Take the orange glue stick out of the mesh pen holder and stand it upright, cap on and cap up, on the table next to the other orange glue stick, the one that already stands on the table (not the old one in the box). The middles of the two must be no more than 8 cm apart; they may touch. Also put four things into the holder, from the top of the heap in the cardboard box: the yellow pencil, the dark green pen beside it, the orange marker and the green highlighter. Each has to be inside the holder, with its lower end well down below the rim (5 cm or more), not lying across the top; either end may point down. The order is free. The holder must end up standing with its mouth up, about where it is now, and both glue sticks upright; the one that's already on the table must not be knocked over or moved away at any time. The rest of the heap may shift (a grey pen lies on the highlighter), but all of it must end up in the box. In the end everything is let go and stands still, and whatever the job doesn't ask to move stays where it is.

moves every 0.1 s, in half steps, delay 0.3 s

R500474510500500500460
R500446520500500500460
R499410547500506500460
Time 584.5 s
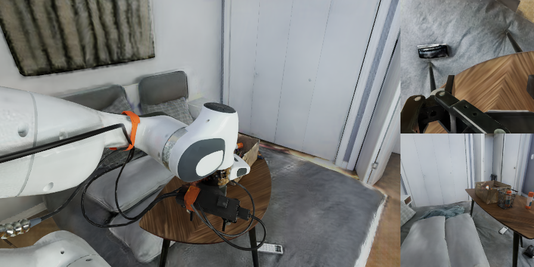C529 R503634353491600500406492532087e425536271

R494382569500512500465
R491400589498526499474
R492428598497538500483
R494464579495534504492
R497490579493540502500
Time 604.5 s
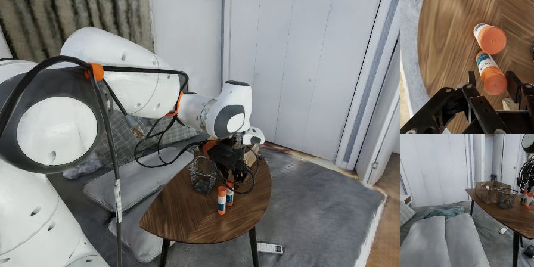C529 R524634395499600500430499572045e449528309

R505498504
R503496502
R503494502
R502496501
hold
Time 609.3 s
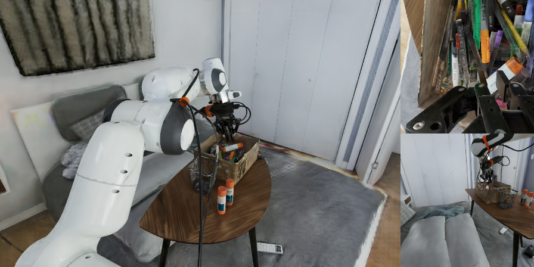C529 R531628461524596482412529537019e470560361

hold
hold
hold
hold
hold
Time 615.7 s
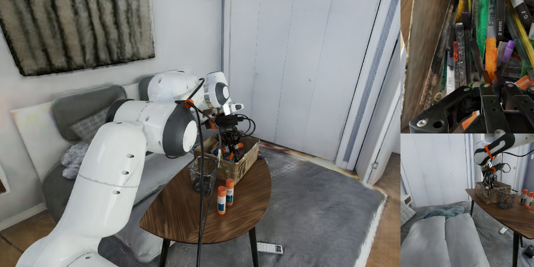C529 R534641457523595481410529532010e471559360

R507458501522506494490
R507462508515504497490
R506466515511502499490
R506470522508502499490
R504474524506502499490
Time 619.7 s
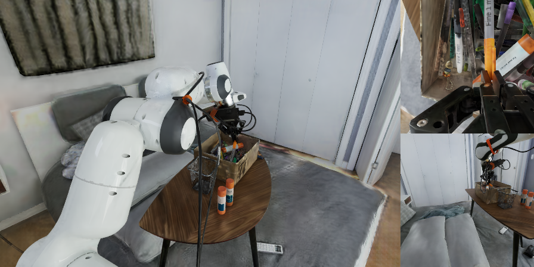C529 R538631466527596496413526541010e471557358

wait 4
R506484512505500496490
R510468523511500496490
R508442522515500494490
R505422514515500494490
R498400499515498494490
R491382485515498494490
R488392480512496494490
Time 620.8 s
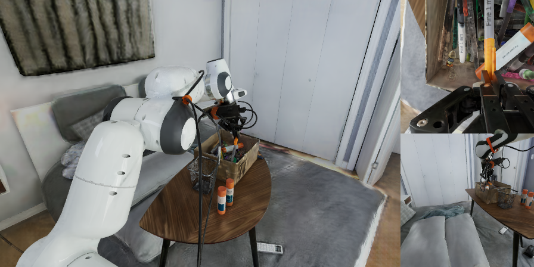C529 R540626469529596500413526541010e471557358

R486410476511496496490
R484450475
R486482476
R488502480
R489508484
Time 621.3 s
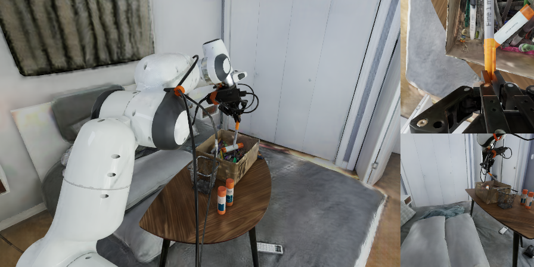C529 R540607470533594509413527542010e469552354

R491506485
R490502487
R490502487
R491504493
R492506497
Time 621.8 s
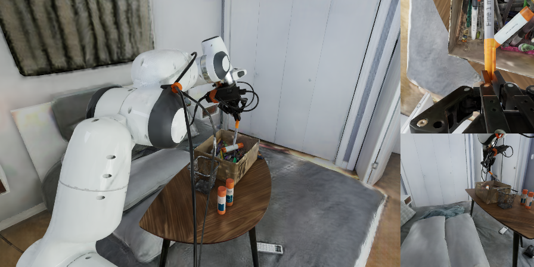C529 R539605468534594510413527542010e468549351

R496506502
R499504504
R501502506
R502500504
R502500504
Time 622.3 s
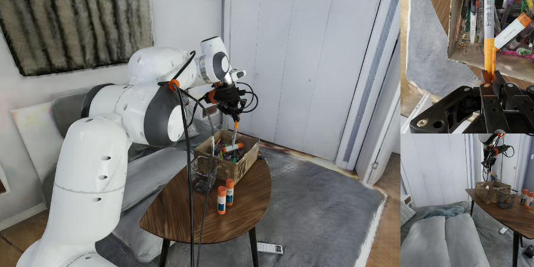C529 R538605466533594510413526542010e467547349

R502500504
R502500504
R502500504
R502500504
R502500504
R487488487508500499490
R473478469516498499490
R456470443524498498490
R439464415527498498490
R430462398528498499490
R424466386528498499490
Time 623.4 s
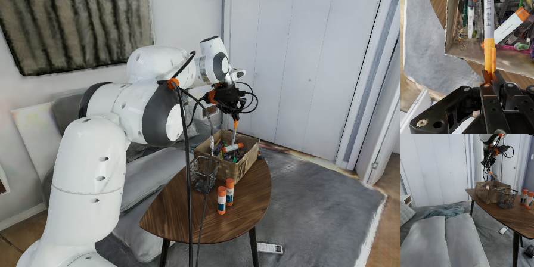C529 R537604468533593515412524542010e465545346

R424472383528498499490
R425476381528498499490
R427480382528498499490
R430480385530496498490
R434480386530496498490
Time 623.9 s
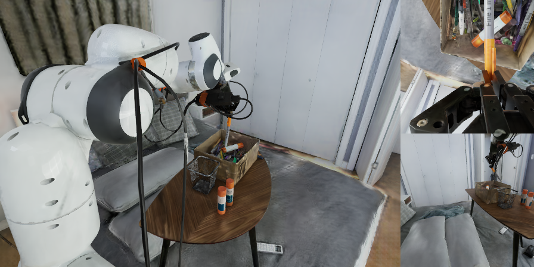C529 R528596457533588534411516544010e455533326

R437486385530494498490
R437490385531494496490
R435496389532494497490
R441526403528494499490
R448556417523494500490
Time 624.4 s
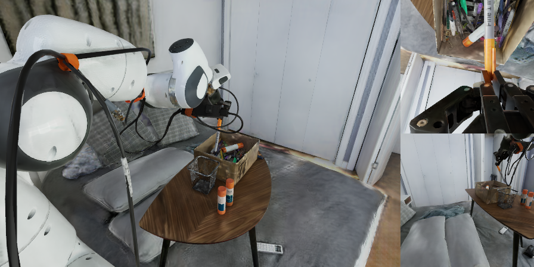C529 R517590441533579552411509545010e443528304

R459570433520494500490
R470584451516494499490
R478588463513494500490
R482576474508494499490
R486568482507494501490
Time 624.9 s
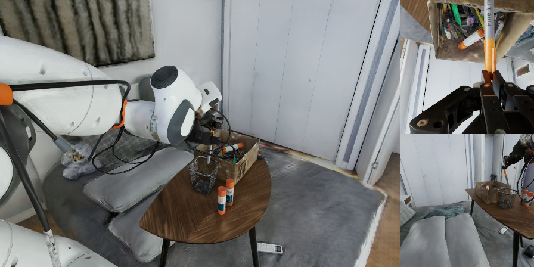C529 R510596427534569564410502544010e436529288

R490560490506496499490
R492554494504496501490
R493540499
R494534501
R496528502503496500490
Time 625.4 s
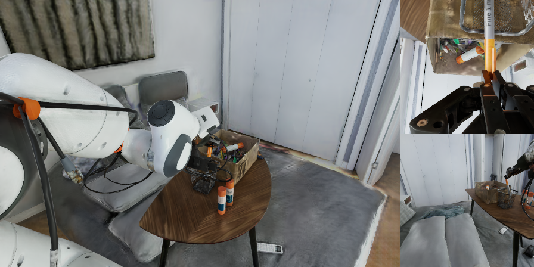C529 R508610422533565569410500543010e439529287

R496526502
R496526502
R496524502
R496522502503496500490
R496522502
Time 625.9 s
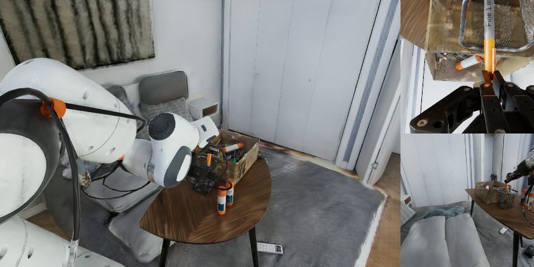C529 R507616421533563570410500543010e442529290

R494520501
R494516501500496500514
R495510504500496500511
R495506504500496500511
R496504505
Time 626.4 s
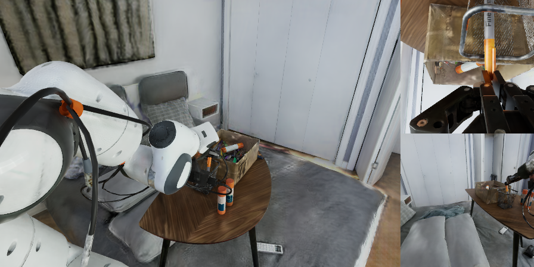C529 R507619421533563571410499543010e444529292

R496504505
R498504503
R498502503
hold
hold
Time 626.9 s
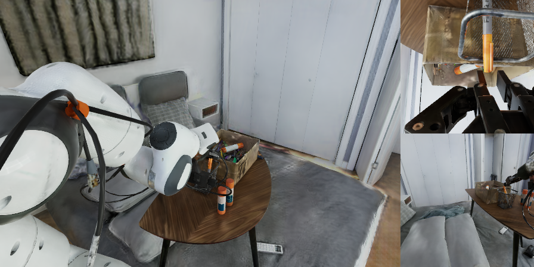C529 R507619421532563571409498542021e445529292

hold
hold
hold
hold
hold
hold
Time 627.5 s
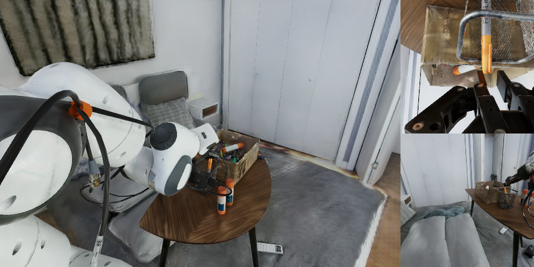C529 R507620421531563571409499541021e446529292

R506486505492500501500
R510472510482500501500
R520468520466500504492
R526464528456502504492
R534476531451502505494
R539490535448504505500
R542508540445504508500
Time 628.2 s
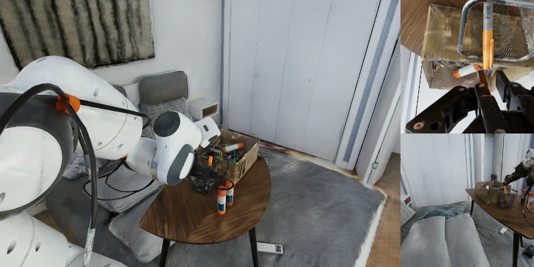C529 R508618423530570565409502540016e443528293

R544520547444506507500
R547526554444506507500
R549528558445506508500
R549528561447506510500
R551526562450506509500
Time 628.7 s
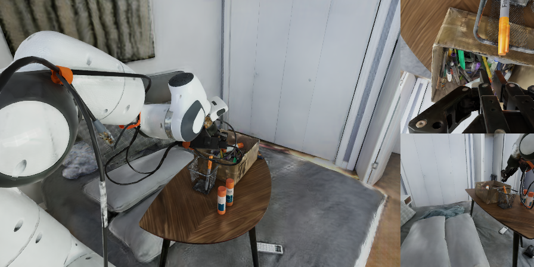C529 R514616428528588539408513537013e443528303

R549526564457506507500
R545524560465506506500
R532520550474506505500
R524514541479504504500
R514508534484504505500
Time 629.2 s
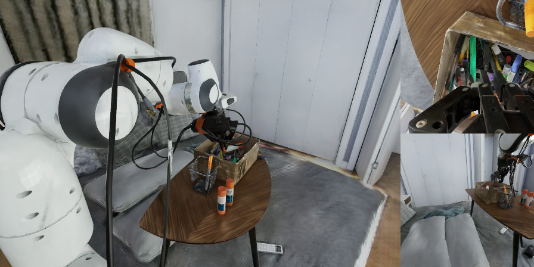C529 R523621436526596510408521532013e454531323

R509504527486504505500
R504502524489504504500
R502502520490502503500
R499502517492502504500
R497504518492502504500
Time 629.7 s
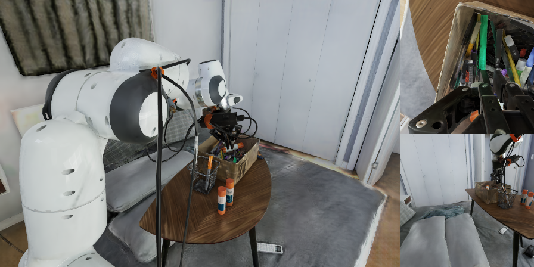C529 R529625442525597500408524531013e461537335

R496502515492502504500
R493500512492502504500
R488498509495500504500
R486496505
R486496502
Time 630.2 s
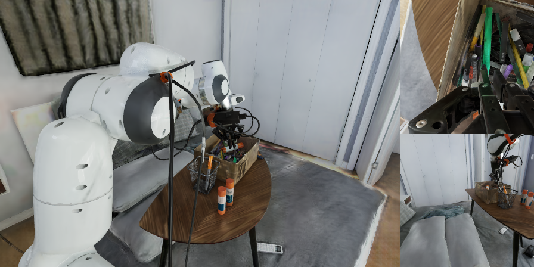C529 R532626445524597496408524531013e464540340

R484494501
R484494501
R486496502
R492498501
hold
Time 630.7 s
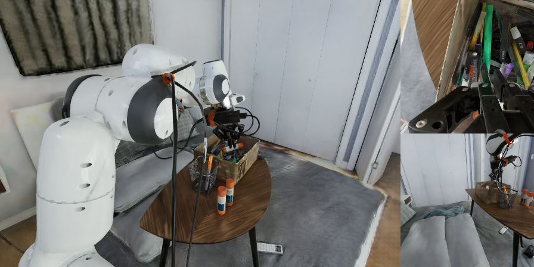C529 R531626445524597495408524531013e464541341

hold
hold
hold
hold
hold
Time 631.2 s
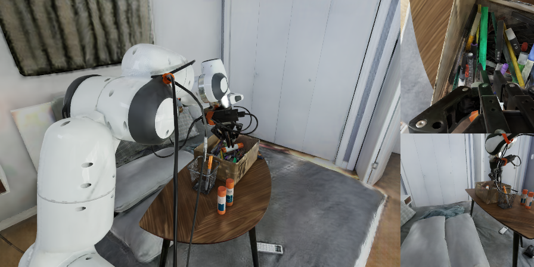C529 R530625445523597494408524530013e464541341

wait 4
R498520493500500497500
R498542483498500496500
R499558479498498493500
R502566478499498492500
R506562482500500490500
R509554485502500491500
R511540489503502492500
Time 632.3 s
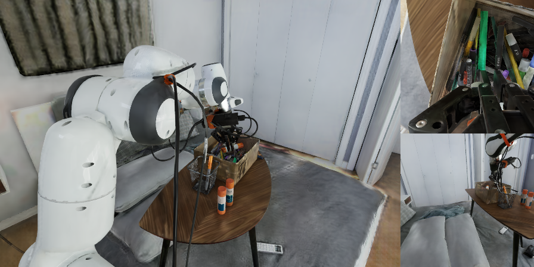C529 R530630444523597493407524529013e464541341

R513530490505502494500
R514520501504502495500
R515516509504502495500
R518512519502502494500
R520512526502502494500
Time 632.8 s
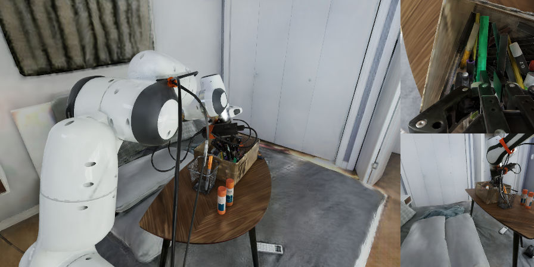C529 R530639442525597492408526528013e465542342

R522510530502502494500
R523510533502502494500
R521508529502502494500
R519506525502502494500
R516510515
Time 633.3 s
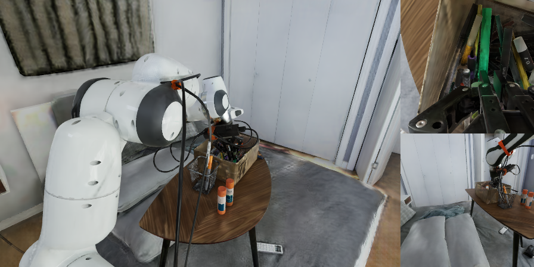C529 R532640445525597493408526528013e466544344

R514514508
R513516503
R514518501501502493500
R514518501
R513518503
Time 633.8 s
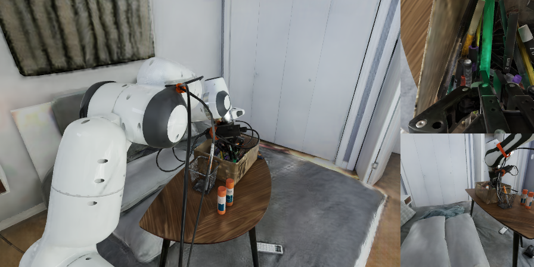C529 R533642447525597493408526529013e468546346

R512518501
R510516503
R510516503
R510516503
R508516503
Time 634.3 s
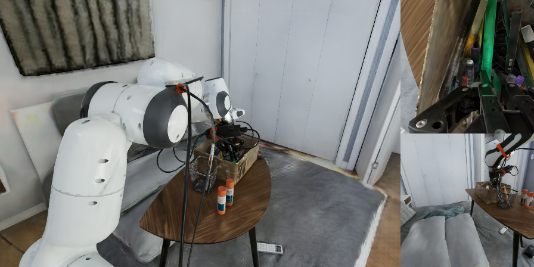C529 R534642447525596493408526528013e468546347

R504512501
R504510501
R503510500
R503510500
R503510500
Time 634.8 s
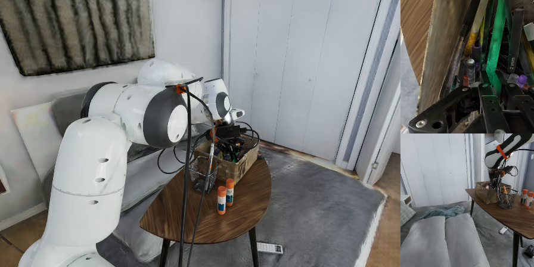C529 R535643447527596492409528529013e468546347

R503510500
R503510500
R503510500
R503510500
R503510500
R503510500502498501486
R503510500502498501486
R501510498502498501488
R501510498502498501489
R501510498502498501489
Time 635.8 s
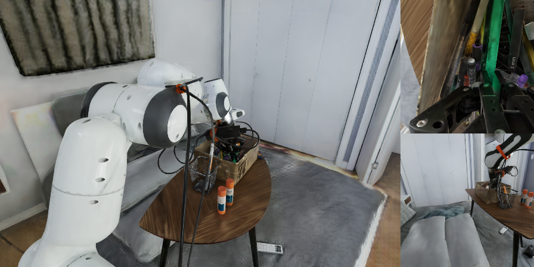C529 R535643448527596493409528530011e468546347

R501510498
R501510498
R501510498
R501510498
R501510498
R501510498
R501510498
R501510498
R501510498
R501510498
R501510498
R501510498
R501510498
R501510498
R501510498
R501510498
R501510498
R500498500508498499490
R496486502516496495490
R493480499523494493490
R487472490525492491490
R483466482523494493490
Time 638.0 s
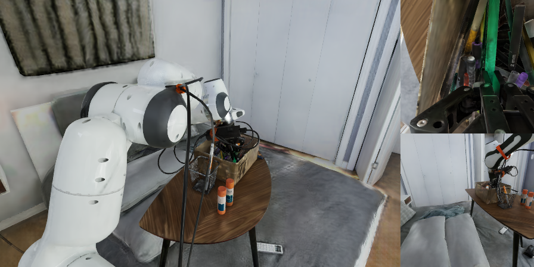C529 R535643449528596495409528530010e468546347

R480462480523494493490
R483464482518498496490
R488466486512500497490
R493468492507502498490
R496470495
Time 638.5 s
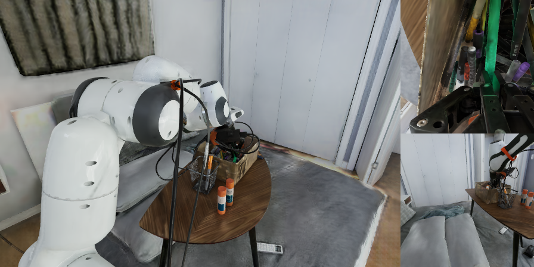C529 R536641451532594510409528530010e466542342

R496472492
R496474492
R496474492
R496474492
R496474492
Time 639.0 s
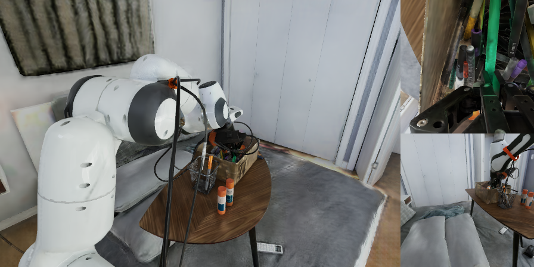C529 R535640452533593513409528531010e465541341

R495476491
R495482491
R493492489
R495500491
R496504492
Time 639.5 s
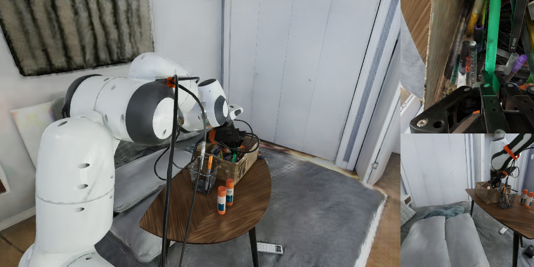C529 R536637452534593515409528532010e464540340

R498506496
hold
hold
hold
hold
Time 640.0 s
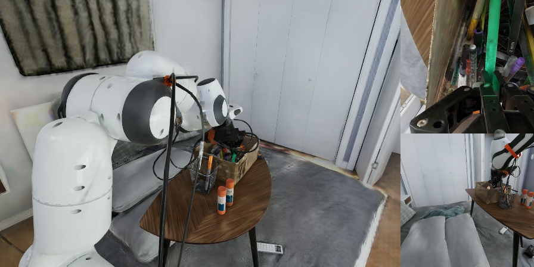C529 R535637451534593514409528532010e464540339

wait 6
R504496508
R506496512
R514490531503504500490
R522486550504506498490
R524470557506506499490
R525458560507504498490
R514428541510502497490
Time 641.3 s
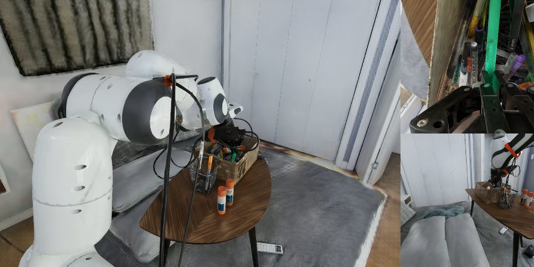C529 R536634452534593514410528533010e464540339

R503400522512498497490
R494400508512498497490
R486408495511496499490
R485442491506496502490
R483474492502496504490
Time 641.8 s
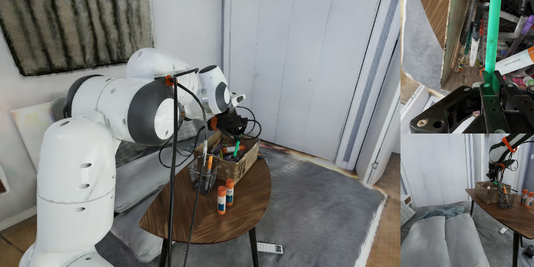C529 R540621459538590520412529537010e464540340

R486500495499494504490
R487512497499494504490
R490512497499494504490
R490512497499494504490
R491508498
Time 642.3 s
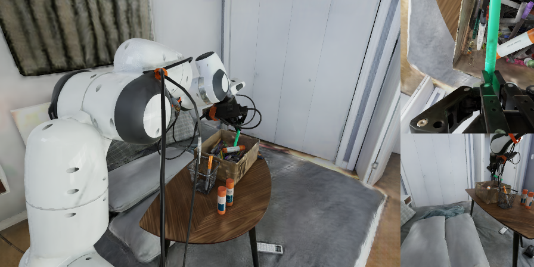C529 R539612458540589522412530538010e462538336

R496504499
hold
hold
R500496500
R502496501
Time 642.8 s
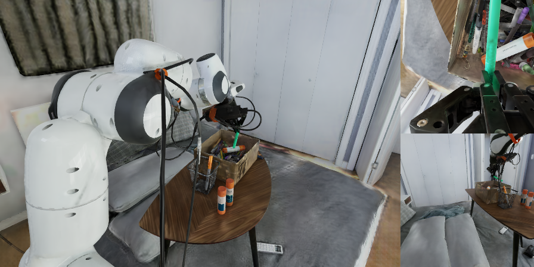C529 R538614458537590522411528536010e462538336

hold
hold
hold
hold
hold
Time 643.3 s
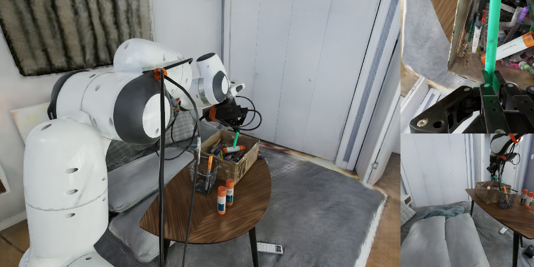C529 R538613458537590523411528535010e462538336

hold
R479492488509500502490
R460482474517500501490
R439472455524500501490
R425466437529500502490
R418464429529502502490
R416466422530502503490
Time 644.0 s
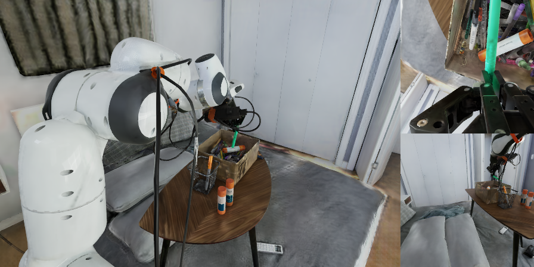C529 R536612458537589528410526536010e460536332

R416470422530502503490
R416472422530502503490
R415472424530502503490
R414472425532502505490
R415472427532502505490
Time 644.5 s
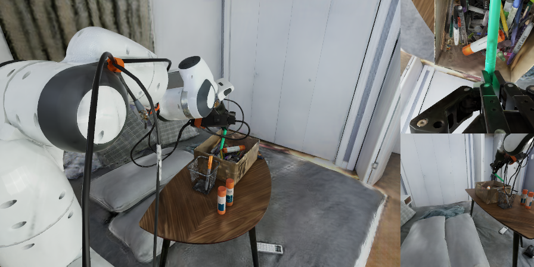C529 R523605448535582545409518539010e449530315

R420494428532502505490
R424516428532502505490
R434530439528502504490
R453554453520500503490
R470568470515500504490
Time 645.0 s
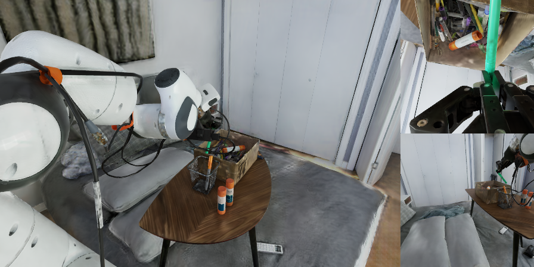C529 R509601436534571562409508541010e440528298

R484564485510500503490
R491564498508502503490
R495558506508500503490
R499552512506502502490
R502540514
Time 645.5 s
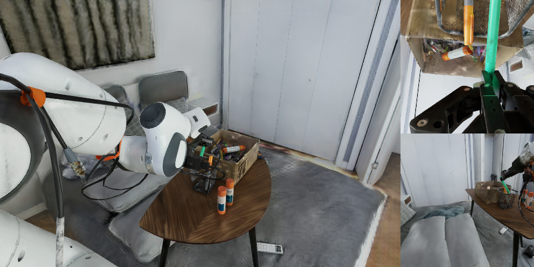C529 R502612426533564570409502541010e437529292

R503532515
R505526516502500501490
R503524515
R503524515
R503522515502500501490
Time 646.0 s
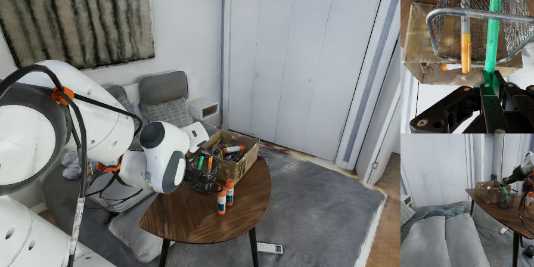C529 R501620425533561572409500541010e440528298

R505520514
R505522514
R505520514
R506514515502500501514
R505510516502500501511
